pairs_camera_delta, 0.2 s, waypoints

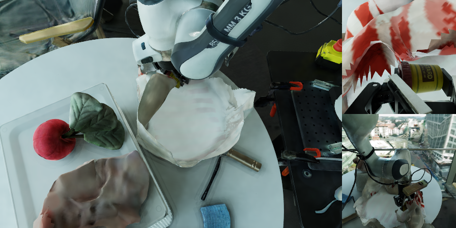R 13 -117 730, 13 34 93, 84 46 -28, 59. Camera 621, 0 -46 -89

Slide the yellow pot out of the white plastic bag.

position x=+15 y=+9 z=-17 rotation rx=-0.3 ry=+2.9 rz=+8.0 grip=-40
